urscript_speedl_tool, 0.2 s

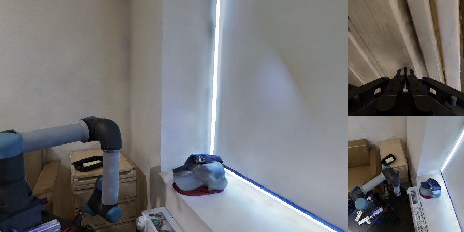R -380 665 1371, -9 52 85, 12 -84 53, 2. Camera 548, 0 13 99, 100 -2 0

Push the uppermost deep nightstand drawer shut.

speedl(in_tool([0.051, -0.132, -0.039, -0.56, 0.05, -0.01]), a=5)
rq_move(126)
